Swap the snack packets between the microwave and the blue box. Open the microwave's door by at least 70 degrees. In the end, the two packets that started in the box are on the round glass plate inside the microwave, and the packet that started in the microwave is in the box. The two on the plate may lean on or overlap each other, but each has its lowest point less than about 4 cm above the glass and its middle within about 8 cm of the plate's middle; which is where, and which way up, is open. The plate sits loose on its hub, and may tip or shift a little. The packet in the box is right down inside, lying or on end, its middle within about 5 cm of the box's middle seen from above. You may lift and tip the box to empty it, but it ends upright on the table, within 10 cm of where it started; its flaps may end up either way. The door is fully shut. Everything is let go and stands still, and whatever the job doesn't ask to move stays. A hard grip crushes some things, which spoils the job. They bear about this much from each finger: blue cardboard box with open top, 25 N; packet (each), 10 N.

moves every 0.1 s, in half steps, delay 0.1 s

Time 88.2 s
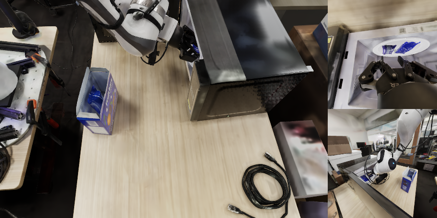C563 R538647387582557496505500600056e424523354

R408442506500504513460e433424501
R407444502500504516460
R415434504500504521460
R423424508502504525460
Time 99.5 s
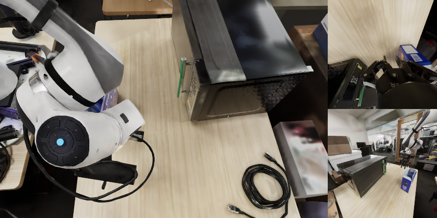C563 R472644310506592540401499515039e395502326

R465548457510492498500
R459552465510494498500
R454544487508494499500
R456534502504494498500
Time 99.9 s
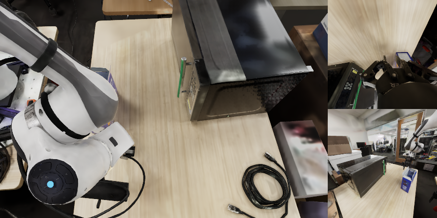C563 R464654303504589546400499510039e396507319

R454534505504498498500
R451534508
R451530511501498498500
R476516506
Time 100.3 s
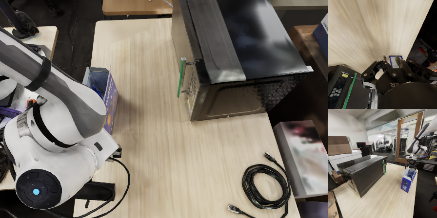C563 R454661305503587548400499508039e395508316

R484512507501500498500
R482512506
R475518505e485506477
R482514503501500498500e483506477
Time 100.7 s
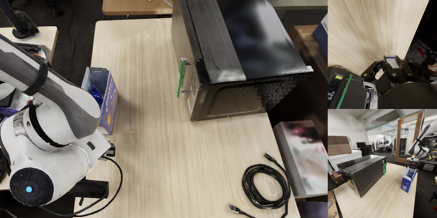C563 R450663306503587549400499507039e395509315

R487508502
R487508502
R490508505
R489508504501498498500
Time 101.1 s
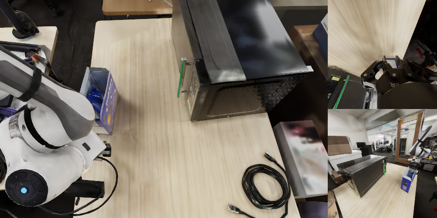C563 R446666307503587550400499507039e393510312

R489508501e484506481
R492506501e481506479
R494502498
hold
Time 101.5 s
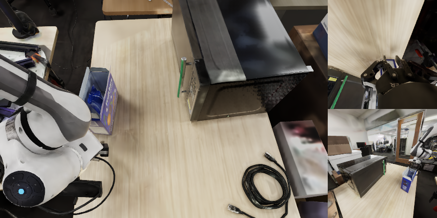C563 R444667307503586551400500506039e391511309

R503498503
hold
hold
hold
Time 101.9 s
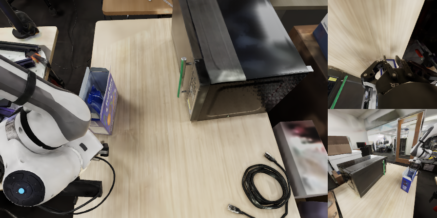C563 R444667307503586550400500506039e390511309

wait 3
R509510521500506500500
R515520541500510500500
R514518549
R509510539
R508498546
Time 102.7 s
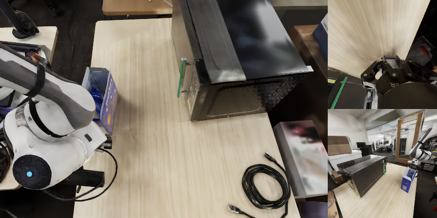C563 R446670315505586550400500510039e392511309

R506498563e497496503
R504500548e496498499
R505500544
R505502549
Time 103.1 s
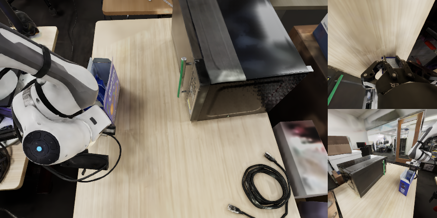C563 R447670325505587550401500510039e393510311

R507502553
R509502555
R509500557
R507500551
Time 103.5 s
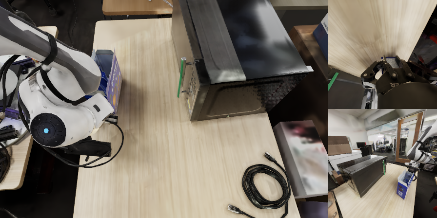C563 R448670334505587550401500510039e394510312

R507504553
R510502559
R508502552
R507502553
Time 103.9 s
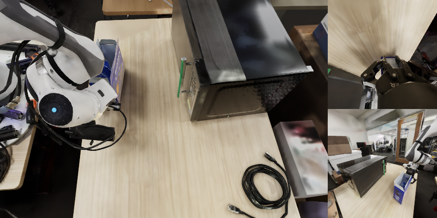C563 R449669346505586550401500510039e396510314

R509502557
R507502551
R506504539
R505502531
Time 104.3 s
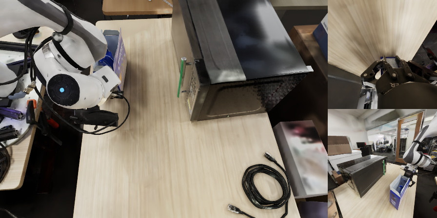C563 R451669358505587550400500510039e399511316

R501472498500500500540
R498444462500500500540
R495406454500500500540e422418557
R495394478502500501534
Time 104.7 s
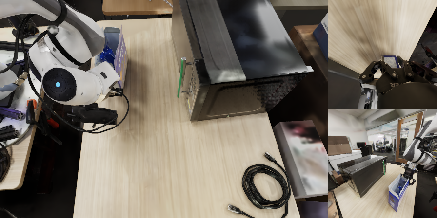C563 R451662355505587549401500510058e394505322

R494394500499500502525
R497392503499500502515
R499390504497500500505
R501390508
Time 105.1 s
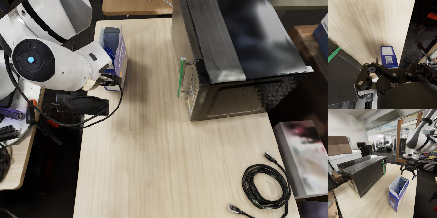C563 R450640353505588548401500511087e379491347

R503390518496498499500
R503392524494498500500
R504394527494500500500e423520605
R502394528494500500500e425520573
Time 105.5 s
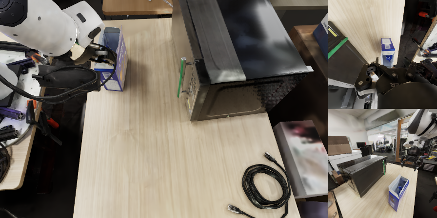C563 R451620356505590544401500510087e368490380

R500438516
R498480506
R497508497
R503502497
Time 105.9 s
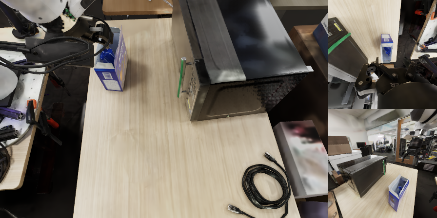C563 R451607359504591541401500510087e357493390

R503496503
R502498504
hold
hold
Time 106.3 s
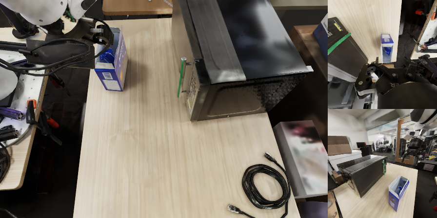C563 R451607359505591542401500510087e358493389

hold
hold
hold
hold
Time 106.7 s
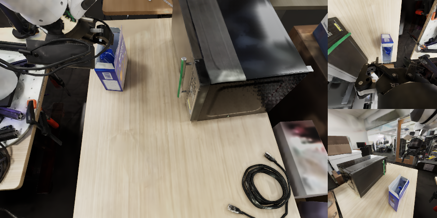C563 R451607359504591542401500510087e358493389

hold
hold
hold
hold
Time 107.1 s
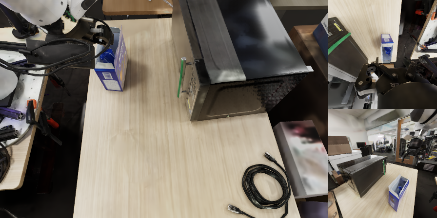C563 R451607359504591542401500510087e358493389

hold
hold
hold
hold
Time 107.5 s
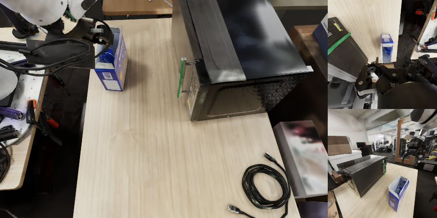C563 R451607359504591542401500510087e358493389

done
